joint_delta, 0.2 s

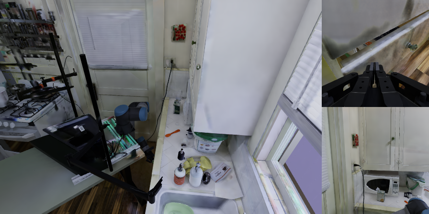R joints 54 -208 -95 -197 -60 332, 172 -201 -412, 1 -83 -56, -100 -6 7, 2. Camera -435 -1085 1055, 50 64 -58, 79 -62 0

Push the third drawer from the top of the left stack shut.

R488500497508516491499
